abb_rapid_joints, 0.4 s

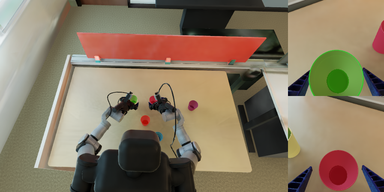R joints -33 -26 21 -78 -42 38 -102, 565 -118 95, 70 42 -57, 52 -85 0, 94. L joints -37 23 -31 -71 31 31 87, 566 56 79, 70 -42 -57, -52 -85 -1, 94. Camera -24 -37 1357, 44 0 -90, 3 -100 1
T_ROB_R: MoveAbsJ [-32.9,-26.5,21.5,-77.9,-41.9,38.2,-102.5], vmax, fine, tool0;
T_ROB_R: g_MoveTo 93.8;
T_ROB_L: MoveAbsJ [-37.3,22.9,-31.4,-71.5,30.5,31.2,87.5], vmax, fine, tool0;
T_ROB_L: g_MoveTo 93.8;

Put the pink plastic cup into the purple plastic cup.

T_ROB_R: MoveAbsJ [-36.4,-24.5,23.1,-68.7,-45.4,33.6,-107.0], vmax, fine, tool0;
T_ROB_R: g_MoveTo 69.3;
T_ROB_L: g_MoveTo 94.7;
